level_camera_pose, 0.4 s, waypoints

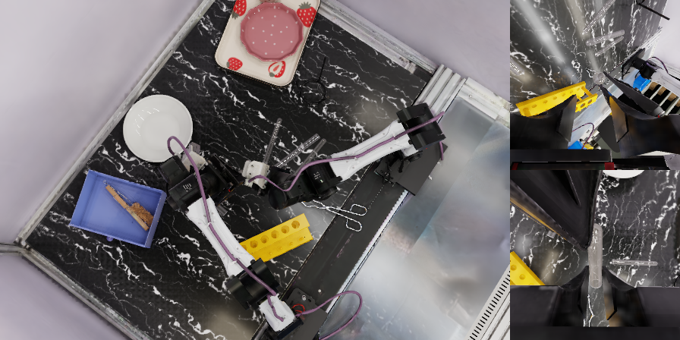R 10 1345 230, -72 63 30, 27 -14 95, 19. L -53 1308 211, 47 77 43, 59 -64 49, 54. Camera 1494, 0 98 19, 100 0 0
R503836307428563530527486595019 L487827303547577543559436549054

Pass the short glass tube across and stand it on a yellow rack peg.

R500832305421556526523488597006 L490830306549574545556433548055
